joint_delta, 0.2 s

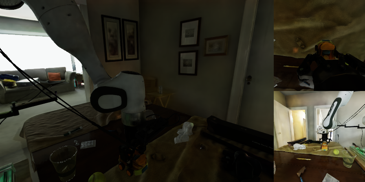R joints 22 18 -33 -143 23 158 -128, 454 -122 85, 2 -1 -100, -99 -13 -2, 66. Camera 167 -456 479, 65 72 -25, 74 -67 -2

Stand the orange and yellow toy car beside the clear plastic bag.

R513482486486482485519460
